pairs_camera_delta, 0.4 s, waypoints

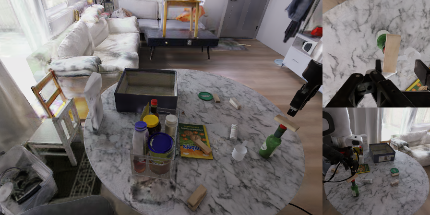R 442 8 577, -5 78 62, -79 35 -50, 55. Camera 595, 5 -78 -63

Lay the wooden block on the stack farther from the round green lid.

position x=-3 y=+42 z=+34 rotation rx=-0.2 ry=+3.3 rz=+2.7 grip=-1
